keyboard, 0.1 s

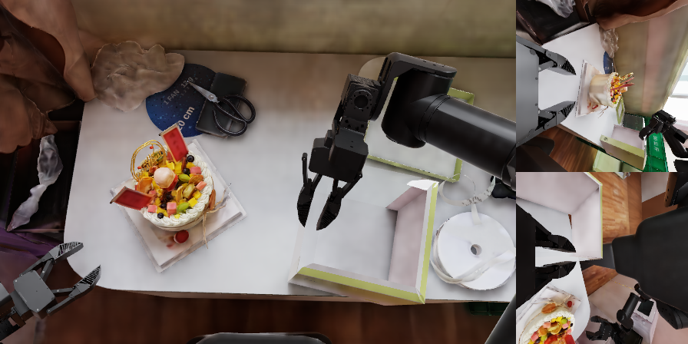R 97 763 153, -25 64 -73, -96 -5 28, 20. L -353 927 105, 68 34 64, 69 0 -73, 61. Camera 992, 0 95 30, 100 0 0

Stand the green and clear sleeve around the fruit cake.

R> r4 x6 L> x1
